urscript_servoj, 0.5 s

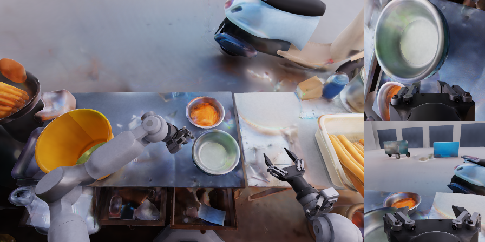R joints -97 62 71 133 41 -36 -27, 419 -339 274, 93 24 -28, 24 -97 -2, 90. L joints -2 -53 36 -98 22 -7 68, 523 -6 152, 24 -43 -87, -40 78 -49, 36. Camera 153 1 974, 50 4 -86, 1 -100 -3
servoj([-1.6867, 1.0790, 1.2391, 2.3268, 0.7084, -0.6349, -0.4713]) # right
rq_move(0) # right
servoj([-0.0352, -0.9239, 0.6331, -1.7044, 0.3779, -0.1249, 1.1818]) # left
rq_move(154) # left

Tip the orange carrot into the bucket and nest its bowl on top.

servoj([-0.0591, -1.0882, 0.6373, -1.2934, 0.4445, -0.1731, 1.0558]) # left
rq_move(153) # left
